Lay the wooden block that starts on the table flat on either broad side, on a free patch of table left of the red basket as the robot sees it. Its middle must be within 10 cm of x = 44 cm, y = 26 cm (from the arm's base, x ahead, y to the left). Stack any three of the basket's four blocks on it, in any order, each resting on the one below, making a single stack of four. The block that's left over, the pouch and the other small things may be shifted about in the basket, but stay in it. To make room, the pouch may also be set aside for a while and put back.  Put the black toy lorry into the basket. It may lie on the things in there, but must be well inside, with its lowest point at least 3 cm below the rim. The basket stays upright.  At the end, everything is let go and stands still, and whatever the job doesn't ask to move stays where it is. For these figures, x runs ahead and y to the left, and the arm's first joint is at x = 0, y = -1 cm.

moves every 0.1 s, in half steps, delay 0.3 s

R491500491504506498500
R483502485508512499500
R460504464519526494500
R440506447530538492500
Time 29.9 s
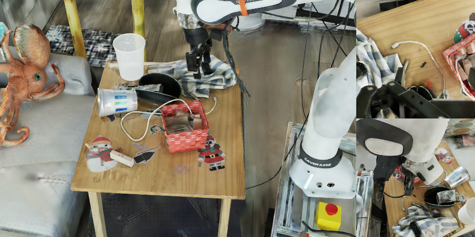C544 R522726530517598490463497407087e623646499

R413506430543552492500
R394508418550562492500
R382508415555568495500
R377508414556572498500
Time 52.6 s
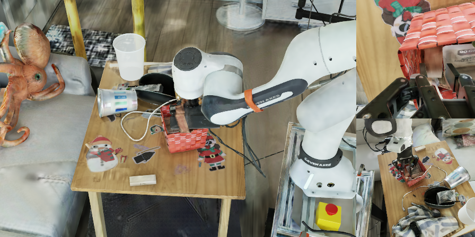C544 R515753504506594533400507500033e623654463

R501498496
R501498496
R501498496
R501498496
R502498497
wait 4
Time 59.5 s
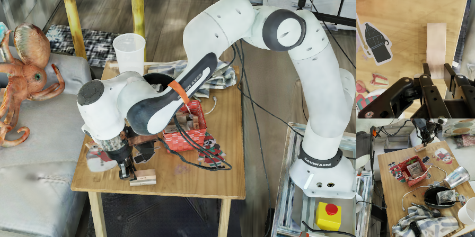C544 R471759456521597509511507401024e560668506

R500508500
R500506500
R501504498
R500504497
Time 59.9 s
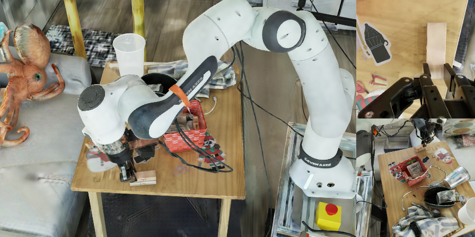C544 R471760456520597511511509401024e560668505

R500504497
R500504497
R500502497
hold
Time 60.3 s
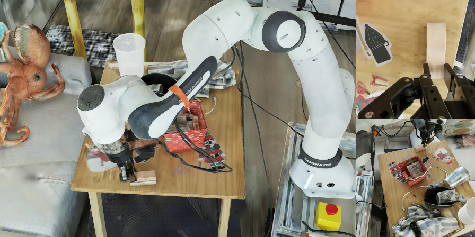C544 R471760456520597511510510401024e560668505

hold
hold
R498500499500500500516
R498500499500500500516
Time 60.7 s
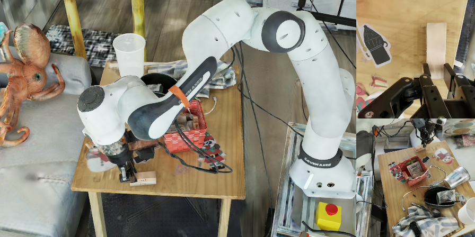C544 R471761456521597512509510401024e559668505

R498500499500500500516
R500500500500500500509
hold
hold
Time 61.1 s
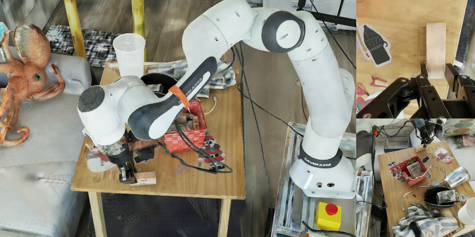C544 R471761456521597512509510401036e559668505

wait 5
R498492499
R498482499
R501460506500500503500
R506442512
R525420538501500506500
R540404561501500508500
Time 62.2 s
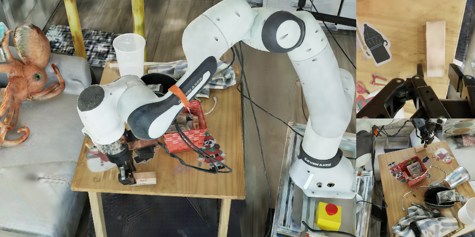C544 R470759456520597511508510401040e560667505

R563402597499500512500
R586412626501500516500
R599438646503500517483
R608464657506500519483
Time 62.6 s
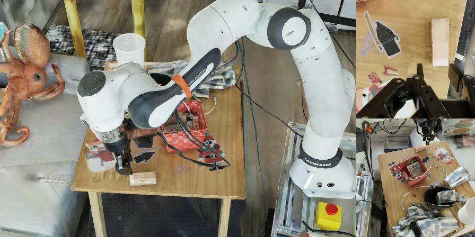C544 R469750460516598511507510401040e565664505

R614494664508500520487
R613514668509500521500
R608522662509502521500
R600524651510502520500
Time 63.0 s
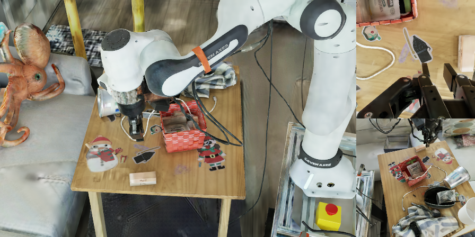C544 R477738478509599507506507400025e585652503

R582520616507502517500e609498424
R564516586507502515500e583502444
R543514546503500510500
R529512518500498507500
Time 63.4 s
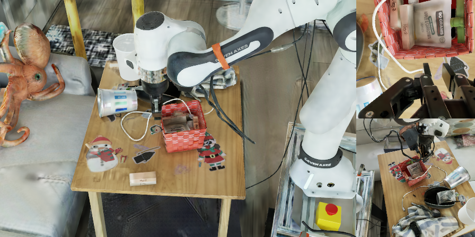C544 R489739499501600509504509401023e605647491

R519510504
R514510501
R513510502
R513510502
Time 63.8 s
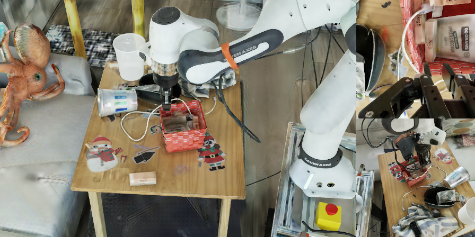C544 R494740507498599512503512401023e611647486

R514508505
R510504503
R506502502
hold
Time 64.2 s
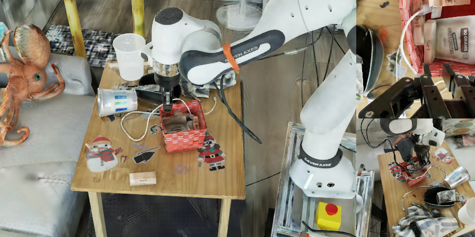C544 R495741507497599511503511401023e613647486

hold
hold
hold
hold
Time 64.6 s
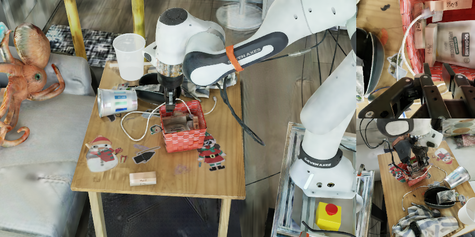C544 R496741508496599511504512401023e614647484

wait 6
R496500499
R496498499
R496498499
R497496500
R497496500
hold
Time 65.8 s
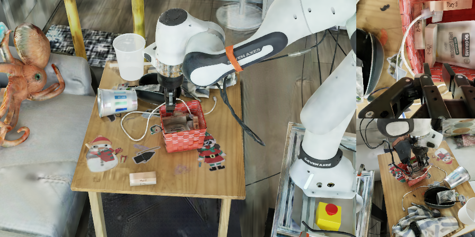C544 R496742508496599511504511401023e614647484

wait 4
R500510503
R502518504497498500500
R501540506496496502500
R499558509492492504500
R501566508492492504500
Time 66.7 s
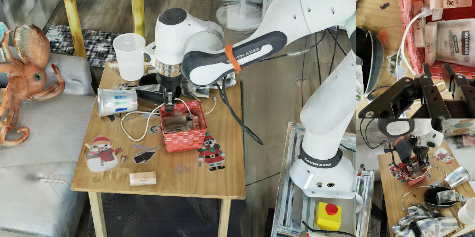C544 R495741507496599511504511401023e614647485

R504566508492492504500
R505554506495496504500
R506544505
R506532502
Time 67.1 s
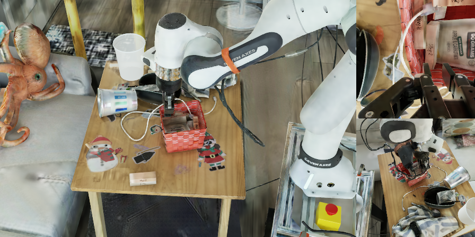C544 R494748508495600508507508401023e611647487

R506522502
R506516502
R508510503
R508510503
